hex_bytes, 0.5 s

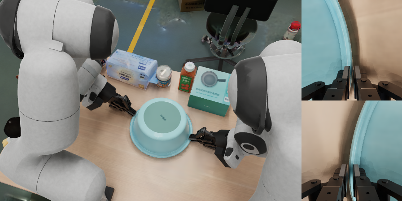R 166 942 395, -73 61 32, -56 -79 24, 7. L -79 944 511, 73 61 -30, -57 79 23, 5. Camera 968, 0 86 51, 100 0 0

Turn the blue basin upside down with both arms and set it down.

8038047F9800800800FFB7FF8007FB800800800FFF
